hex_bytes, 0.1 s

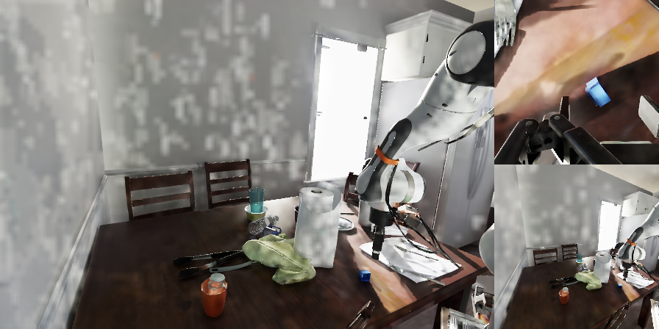R 468 461 772, -1 100 -1, -50 -1 -87, 72. Camera 572, 1 20 98, 100 -3 0

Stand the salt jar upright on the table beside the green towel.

7A189F7ED8008008002E4
